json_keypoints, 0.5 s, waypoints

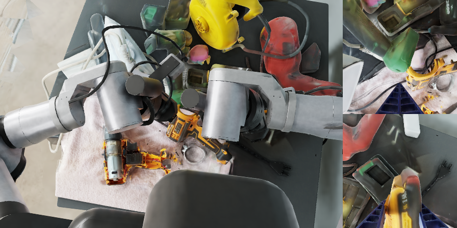R 323 -154 167, 16 -44 -88, -94 -35 0, 41. L 338 66 142, 23 -32 -92, -58 -80 13, 0. Camera 125 27 1145, 18 2 -98, 12 -99 0
{"right": {"points": [303.7, -101.3, 273.4, 351.6, -143.7, 167.3, 294.0, -164.9, 167.6]}, "left": {"points": [310.4, 103.4, 252.1, 332.7, 57.6, 143.0, 344.3, 73.7, 140.4]}}

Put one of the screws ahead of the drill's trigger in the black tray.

{"right": {"points": [232.5, -115.1, 260.7, 250.3, -172.9, 156.5, 230.5, -175.6, 156.5]}, "left": {"points": [271.5, 112.4, 250.0, 291.2, 76.4, 136.8, 305.7, 90.2, 136.7]}}
